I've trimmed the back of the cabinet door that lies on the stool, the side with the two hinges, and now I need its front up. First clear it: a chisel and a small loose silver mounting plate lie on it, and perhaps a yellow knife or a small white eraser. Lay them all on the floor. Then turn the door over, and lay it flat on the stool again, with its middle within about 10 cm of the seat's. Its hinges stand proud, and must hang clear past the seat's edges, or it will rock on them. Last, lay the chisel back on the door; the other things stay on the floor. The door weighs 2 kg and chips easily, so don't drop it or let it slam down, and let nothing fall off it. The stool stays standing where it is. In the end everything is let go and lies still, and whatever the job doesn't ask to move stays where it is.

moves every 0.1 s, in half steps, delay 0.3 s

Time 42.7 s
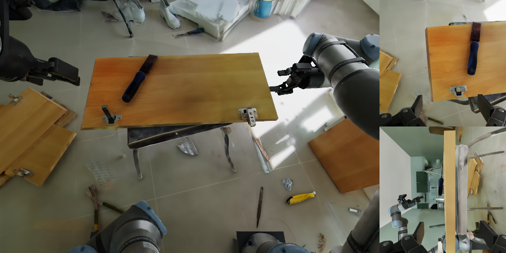C563 R574639367401500489500600500087 L426595330508594534600494492087

L624622646464526516500
L633626630468524517500
L636624615473524517500
L617604591478518516500
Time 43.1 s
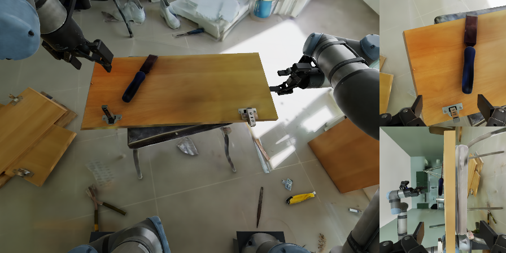C563 R574639367401500489500600500087 L438609352508599513598495482087

L584574561485514511500
L551546535493508507500
L529524518495504504500
L513512509
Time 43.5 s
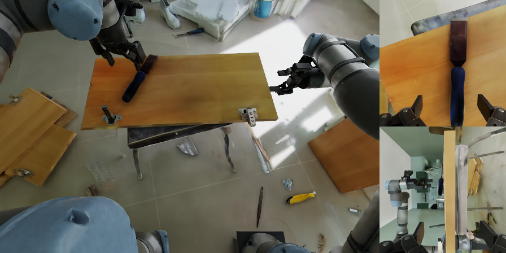C563 R574639367401500489500600500087 L453623364502600502596499473087

L506504505
L503502502
hold
hold
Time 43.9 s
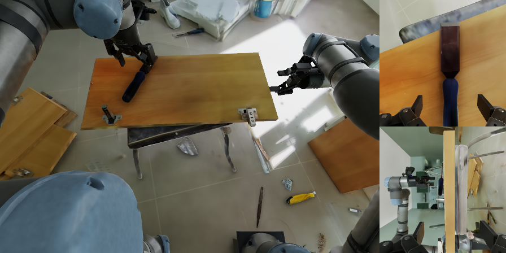C563 R574639367401500489500600500087 L456626367500600500596500472087

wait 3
L500520503
L504560505
L505580506
L506574505
L505552504
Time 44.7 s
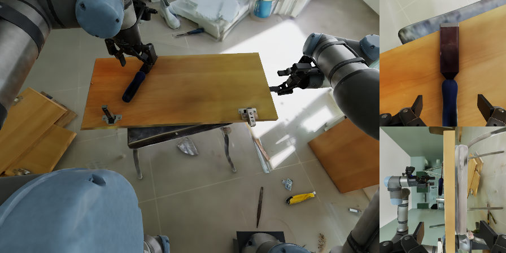C563 R574639367401500489500600500087 L456627367500600500596500471087

L504532501
L503516500
L501510498
L501506498
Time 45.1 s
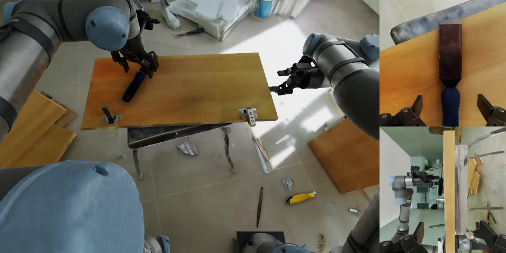C563 R574639367401500489500600500087 L457634368500600500596500472087

hold
hold
hold
hold
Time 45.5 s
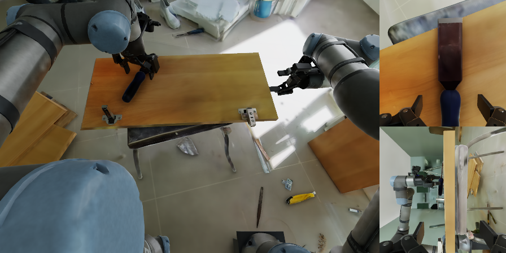C563 R574639367401500489500600500087 L457636368500600500596500472087

hold
L499498502500500500460
L499498502500500500460
L499498502500500500460
hold
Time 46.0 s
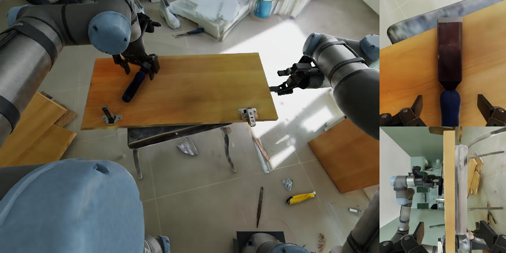C563 R574639367401500489500600500087 L457636367500600500596500471087

L499498502500500500460
L500498500500500500460
L500500500500500500460
L500500500500500500460
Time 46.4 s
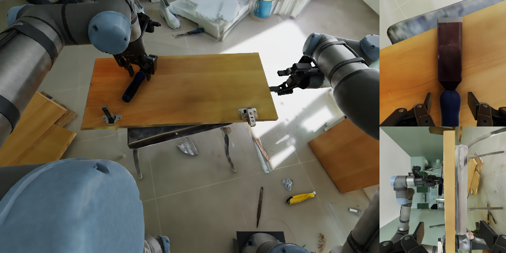C563 R574639367401500489500600500087 L457636368500600499596500471048

L500500500500500500460
L500500500500500500466
L500500500500500500466
L500500500500500500466
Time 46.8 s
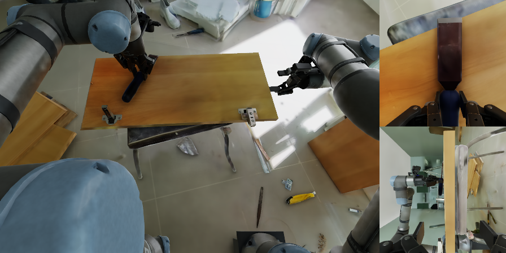C563 R574639367401500489500600500087 L457636368500600499596500471034

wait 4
L500488500
L500476500
L500464500
L500456500
L500452500
L500462500
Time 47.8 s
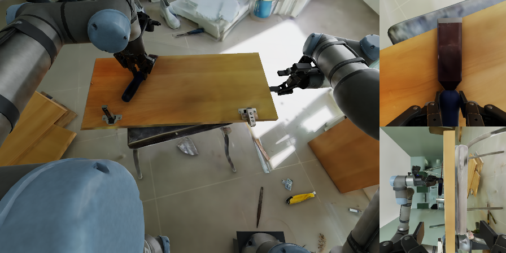C563 R574639367401500489500600500087 L457635368500600499596500471034

L500472500
L500482500
L500490500
L500494500
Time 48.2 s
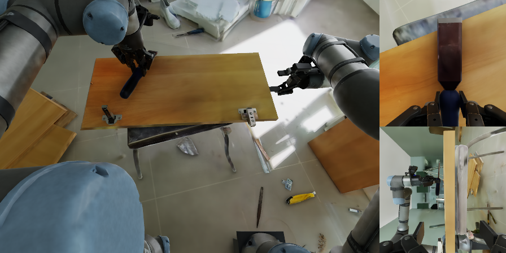C563 R574639367401500489500600500087 L457630368500600499596500471034

L500496500
L498496499
hold
hold
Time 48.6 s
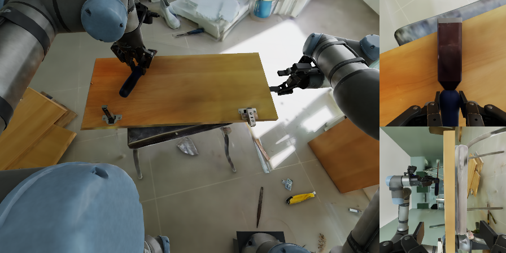C563 R574639367401500489500600500087 L457629368500600499596500471034

hold
hold
hold
hold
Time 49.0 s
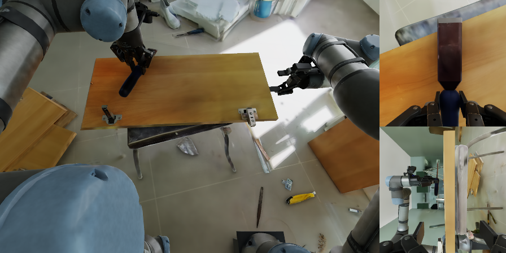C563 R574639367401500489500600500087 L457628368500600500596500471034

L474500508500496500490
L404496527500486500490
L308492547500474500490
L211488555500462500490
L246490544500468500490
L205488529500462500490
L283492514500472500490
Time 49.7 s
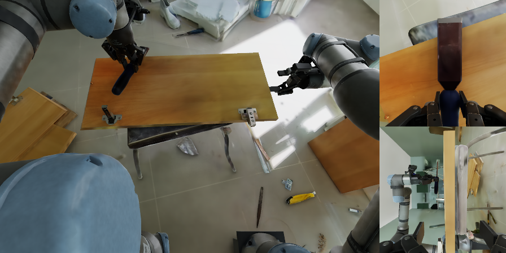C563 R574639367401500489500600500087 L443628371500600500598500478034

L270492502500472500490
L304494494500476500490
L354496494500482500490
L405498495500488500490
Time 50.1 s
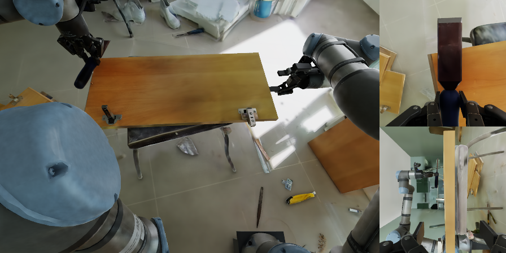C563 R574639367401500489500600500087 L411626375500600500600500492034

L448500497500494500490
L474502498
L487502501
L494502501
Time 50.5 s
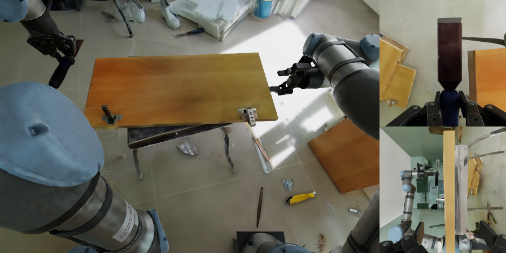C563 R574639367401500489500600500087 L394625374500600500600500499034

hold
hold
L504500501
L504500501
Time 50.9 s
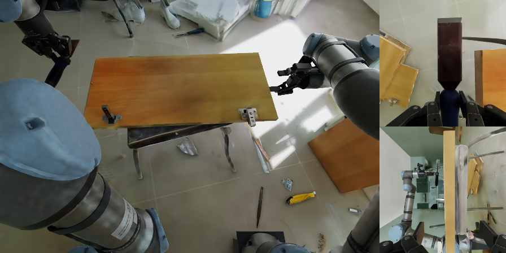C563 R574639367401500489500600500087 L392626374500600500600500500034

L504500501
L504500501
L504500501
hold
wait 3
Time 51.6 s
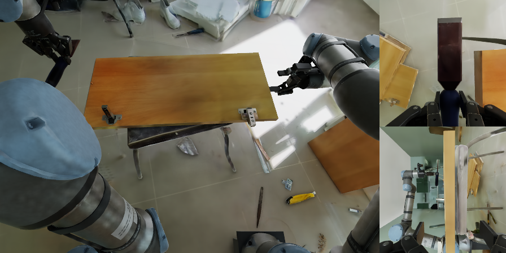C563 R574639367401500489500600500087 L393626374500600500600500500034

hold
L495512504
L482544519
L464598540500504500490
L444666561
L427732573500508500490
L440700560500506500490
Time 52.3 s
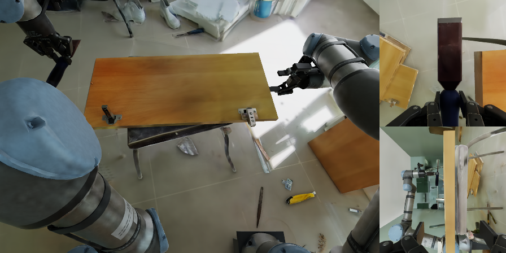C563 R574639367401500489500600500087 L392628376500600500600500500034

L433744558500508500490
L435784549500510500490
L447736536500508500490
L448778524498510499490
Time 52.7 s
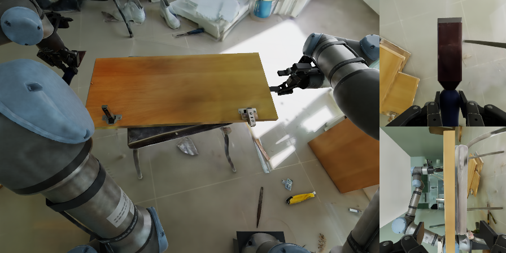C563 R574639367401500489500600500087 L385652384500600500600500497034

L465708511498506499490
L466750500498508499490
L472784485500508500490
L478732482500508500490
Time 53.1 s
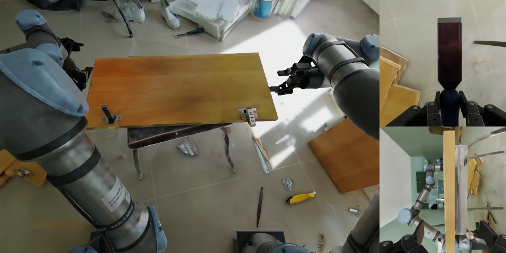C563 R574639367401500489500600500087 L378684388500600500600500493034

L486754468500508500490
L494752454500508500490
L498698459500506500490
L503692451500506500490
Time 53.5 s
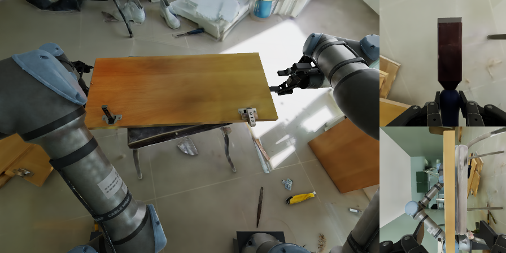C563 R574639367401500489500600500087 L375713387500600500599500490034

L508666451
L508634459
L506594467
L502558480
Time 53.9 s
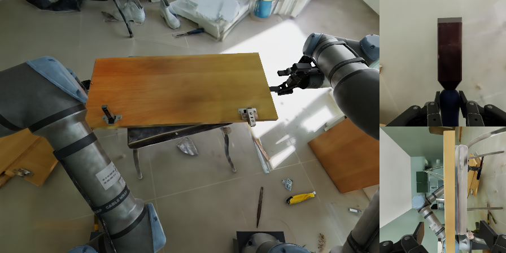C563 R574639367401500489500600500087 L375738382500600500599500487034

L501532488
L500518493
L499510494
L498506496
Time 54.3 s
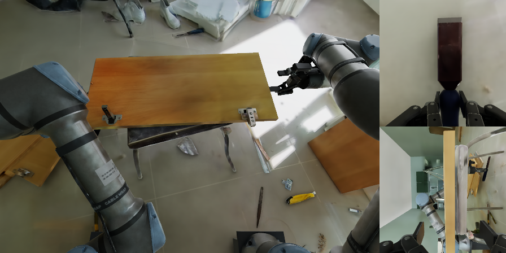C563 R574639367401500489500600500087 L376749379500600500599500486034

L500504497
hold
hold
hold
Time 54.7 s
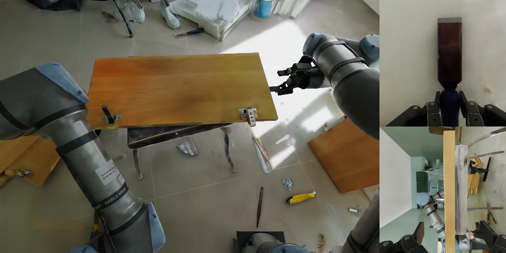C563 R574639367401500489500600500087 L376750379500600500599500486034

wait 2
L500510500
L500530500
L500540500
L498534503
L498524503
L498514503
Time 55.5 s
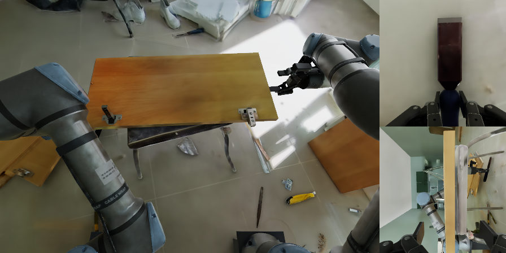C563 R574639367401500489500600500087 L376752378500600500599500486034

L499506502
hold
hold
hold
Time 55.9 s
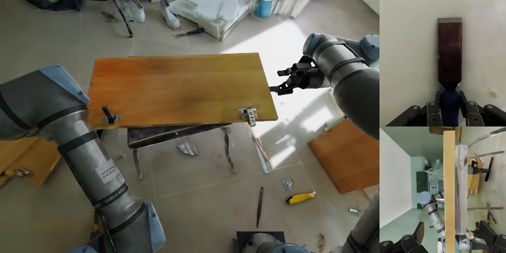C563 R574639367401500489500600500087 L376755378500600500599500486034

hold
L499498502500502500540
L500498500500502500540
L500498500500502500540
L500498500498500499540
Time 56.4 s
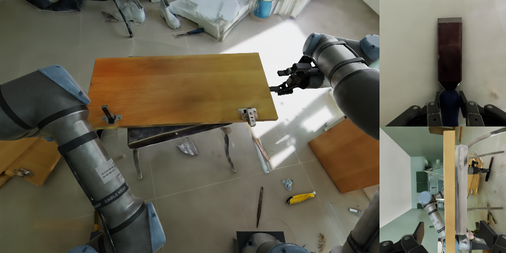C563 R574639367401500489500600500087 L376755378500600500599500486034

L500486500498500499540
L500474500500500500534
L500462500500500500520
L500454500500500500514
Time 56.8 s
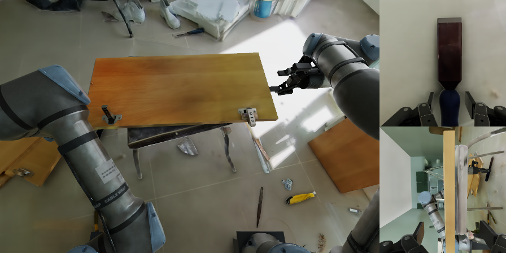C563 R574639367401500489500600500087 L376755378500600500599500485068

L502452497487500491511
L502452497471500482500
L502450497460500474500
L502448497452500468500
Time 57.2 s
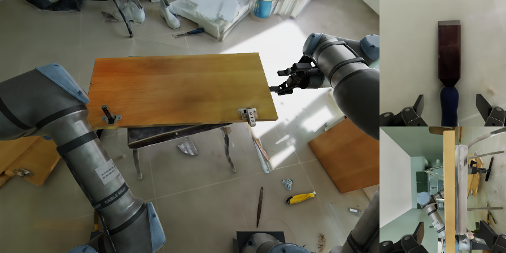C563 R574639367401500489500600500087 L376751378500600499599500485087

L502446497447500464500
L505448494443500463500
L505448494441500462500
L505448494441500462500
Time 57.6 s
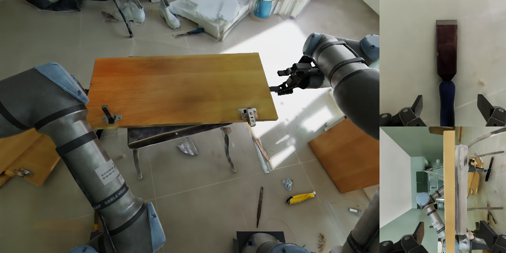C563 R574639367401500489500600500087 L376745378512598483598486487087

L505460494457500471500
L505472494470500481500
L504484495483500490500
L502494497492500494500
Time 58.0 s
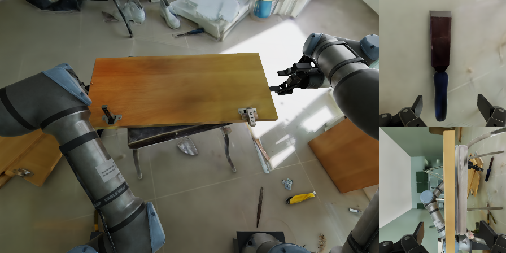C563 R574639367401500489500600500087 L376738378526588460594468492087

hold
hold
hold
hold
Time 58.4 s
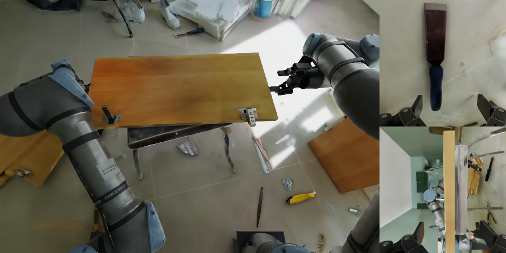C563 R574639367401500489500600500087 L376736377530584454593463494087

hold
hold
L504496495500500497500
L512480484498500489500
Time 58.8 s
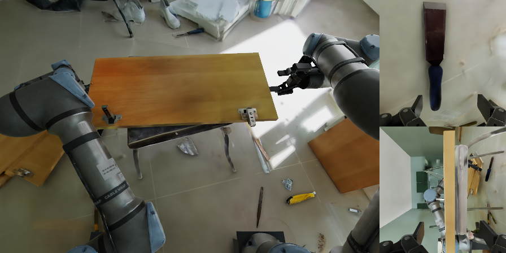C563 R574639367401500489500600500087 L376736377531583454593463495087

L527454465498498476500
L544420446496498460500
L560382430495494445500
L575346416496490430500
L588310408500486418500
L598278408504480409500
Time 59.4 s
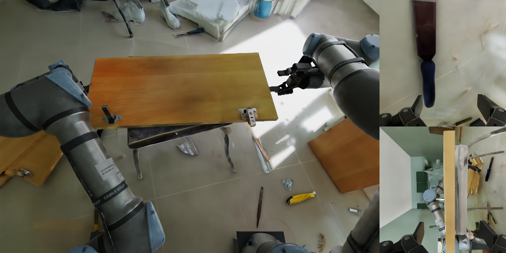C563 R574639367401500489500600500087 L379732374538580453589455495087

L576320432504482429500
L577300437508476427500
L576284446511468427500
L577256452515460422500
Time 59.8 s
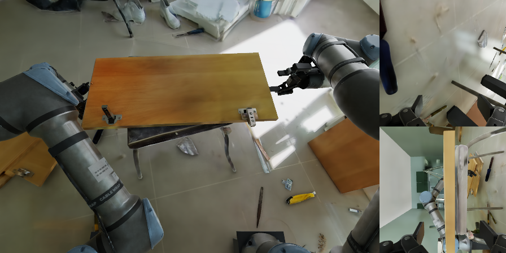C563 R574639367401500489500600500087 L391709362567560456567426500087

L559302466513466438500
L553294474514460439500
L546294484515456442500
L540286489514452443500
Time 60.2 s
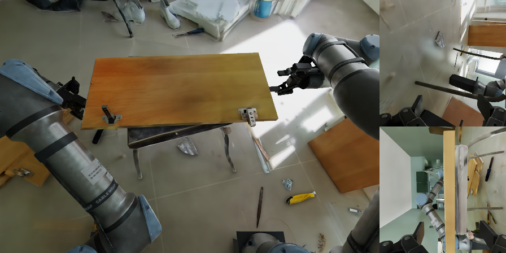C563 R574639367401500489500600500087 L400684355587537468541409504087

L532292496514450446500
L522312501513452455500
L514344505511458464500
L508386503509468474500
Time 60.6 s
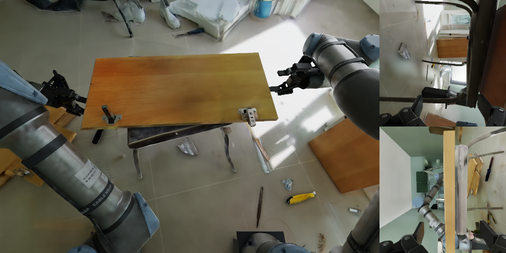C563 R574639367401500489500600500087 L405659353598516487517401503087

L505426504504478484500
L502456501503486492500
L502476501501492496500
L500486500
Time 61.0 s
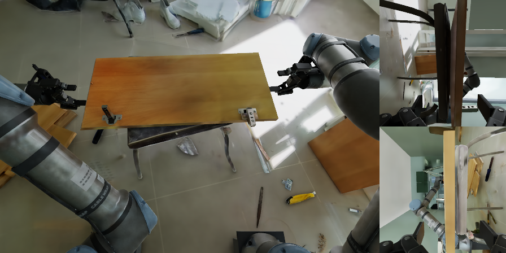C563 R574639367401500489500600500087 L407642354600502503502400501087

L501492498
L501494498
L501496498
hold
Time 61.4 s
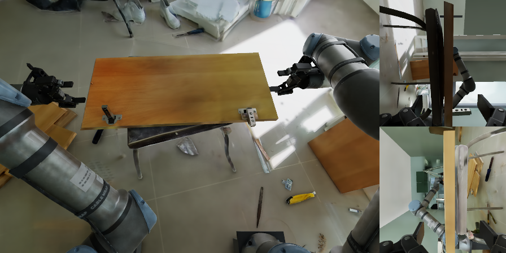C563 R574639367401500489500600500087 L407640354600500507500400500087

hold
hold
hold
hold
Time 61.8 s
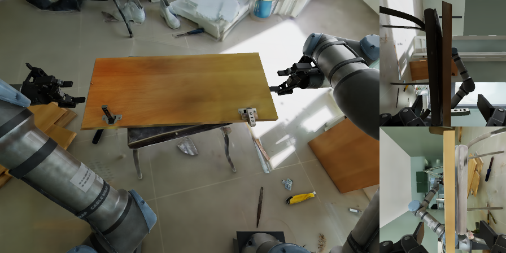C563 R574639367401500489500600500087 L407639354600500507500400500087

R490500500500500500460 L512502501500502500460
R481498499500500500460 L522502501500502500460
R472498497500500500460 L530502502500502500460
R468498497 L535502503
R468498497502500501464 L536502504500500500464
R471498496502500501478 L534502505500500500478
